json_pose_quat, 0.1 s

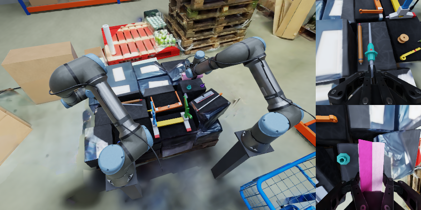R 797 -319 103, 27 -1 -96, 96 -1 27, 69. L 637 492 88, -3 -44 -90, -100 6 1, 9. Camera -264 245 1146, 59 -12 -79, -22 -98 -1
{"right": {"position": [0.797, -0.319, 0.103], "rotation": [0.098, 0.706, 0.695, 0.093], "gripper": 0.069}, "left": {"position": [0.637, 0.492, 0.088], "rotation": [0.166, 0.667, -0.710, 0.152], "gripper": 0.009}}

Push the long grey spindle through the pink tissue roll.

{"right": {"position": [0.785, -0.310, 0.110], "rotation": [0.103, 0.703, 0.697, 0.099]}, "left": {"position": [0.636, 0.488, 0.106], "rotation": [0.165, 0.666, -0.711, 0.154], "gripper": 0.000}}
